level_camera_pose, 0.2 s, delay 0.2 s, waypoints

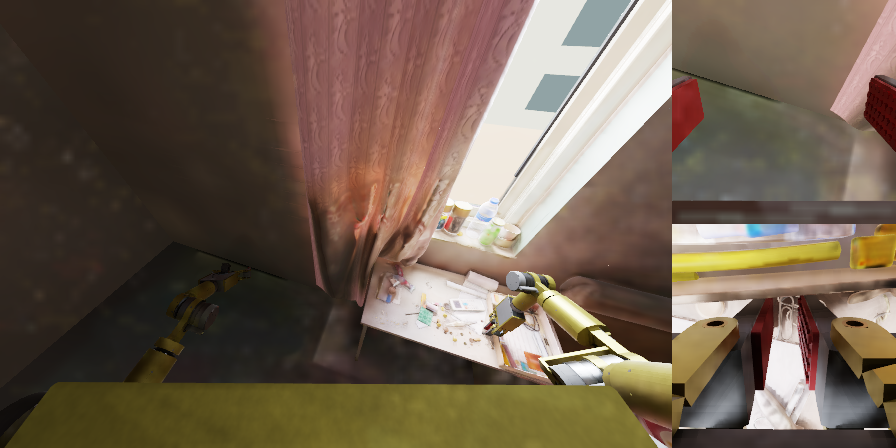R 654 956 334, -2 100 -5, -36 -5 -93, 14. L -406 785 518, 2 65 76, 100 -2 0, 83. Base. Camera 973, 1 70 71, 100 -1 0
R664739333498600495464495407014 L399696380502565576600498500083 B500500500

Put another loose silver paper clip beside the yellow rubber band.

R663739334498600495464495407005
